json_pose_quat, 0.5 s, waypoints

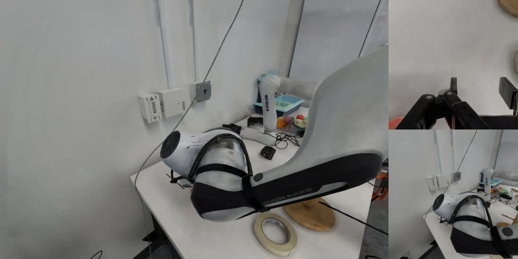R 668 141 74, -10 -57 -82, -99 16 1, 56. Camera 445 468 530, 70 -55 -46, -63 -77 -5
{"arm": {"position": [0.668, 0.141, 0.074], "rotation": [0.235, 0.618, -0.725, 0.191], "gripper": 0.056}}

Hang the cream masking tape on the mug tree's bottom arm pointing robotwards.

{"arm": {"position": [0.576, 0.131, 0.054], "rotation": [0.231, 0.616, -0.728, 0.192]}}
